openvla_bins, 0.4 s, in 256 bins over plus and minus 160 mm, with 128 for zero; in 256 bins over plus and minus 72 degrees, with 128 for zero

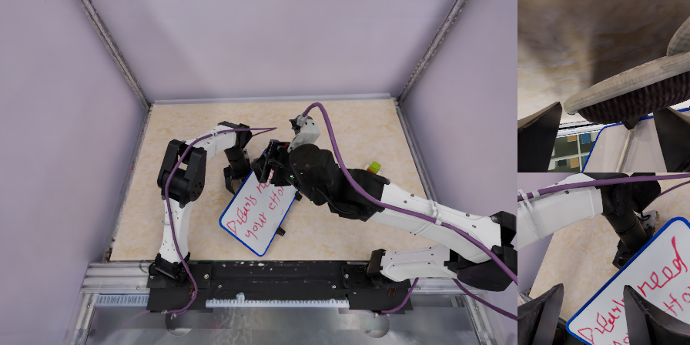R 15 -22 630, -52 -48 71, 81 -3 58, 55. L -36 69 924, 27 73 63, 95 -30 -5, 87. Camera 861, -4 -49 -87

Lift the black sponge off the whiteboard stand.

128 128 128 128 128 128 159 132 133 137 129 129 127 255
